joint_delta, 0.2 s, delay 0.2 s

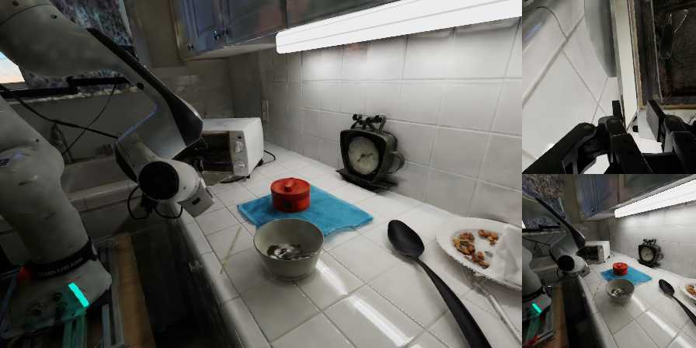R joints -3 -17 -26 -166 73 118 -44, 365 43 83, 43 80 -42, 38 26 89, 29. Camera 168 -686 395, 46 80 -38, 85 -53 -8

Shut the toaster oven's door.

R502542483501537486389501
